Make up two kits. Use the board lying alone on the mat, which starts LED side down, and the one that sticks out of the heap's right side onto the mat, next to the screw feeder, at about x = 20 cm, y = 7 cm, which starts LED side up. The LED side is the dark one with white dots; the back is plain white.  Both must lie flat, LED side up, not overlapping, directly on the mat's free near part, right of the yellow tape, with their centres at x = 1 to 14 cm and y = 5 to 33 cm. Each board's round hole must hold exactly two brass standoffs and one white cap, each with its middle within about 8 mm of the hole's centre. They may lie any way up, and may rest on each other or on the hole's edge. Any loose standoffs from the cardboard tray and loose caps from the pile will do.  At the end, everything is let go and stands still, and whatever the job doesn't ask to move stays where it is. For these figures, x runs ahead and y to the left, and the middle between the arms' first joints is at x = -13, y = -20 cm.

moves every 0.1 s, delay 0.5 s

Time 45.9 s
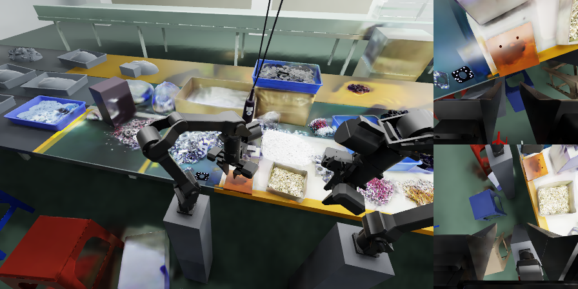C544 R570620325462593501545518588052 L516658374504600497582495444029

L559514496501502501500
L552516494
L543517494501501501500
L531514494
L519509496
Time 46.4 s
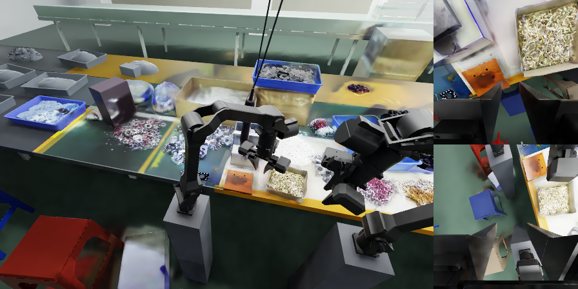C544 R570620325462593501545518588052 L546659378501600498581498441029

L507504498
hold
hold
hold
hold
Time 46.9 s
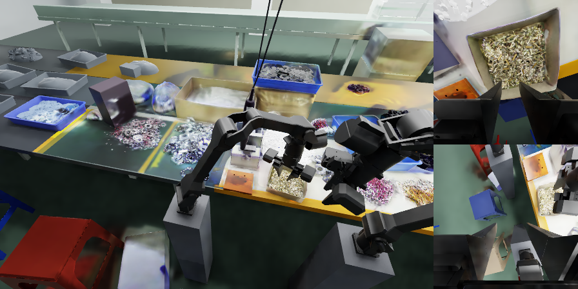C544 R570620325462593501545518588052 L565667375500600499580500439029

L501501499500498500500
L505502498500491500500
L508504497500482500500
L511506496500475500500
L512506496500474500500
L511505496500477500500
L507503497500486500500
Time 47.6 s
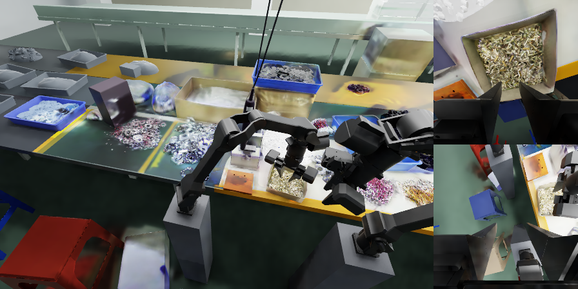C544 R570620325462593501545518588052 L566667375500600499582500443029

L503501499500494500500
hold
hold
hold
hold
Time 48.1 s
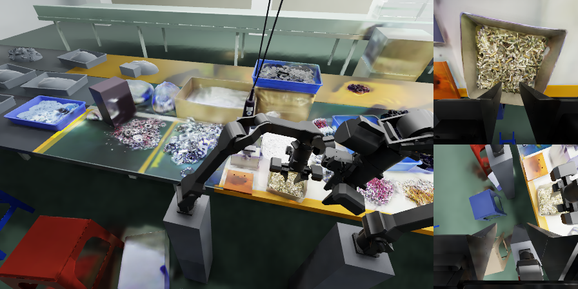C544 R570620325462593501545518588052 L571670373499600500598501478029

L500503500500500500483
L501505500500500500482
L500506501500500500494
L500505501500500500509
L500505500
L500505500
L500505501
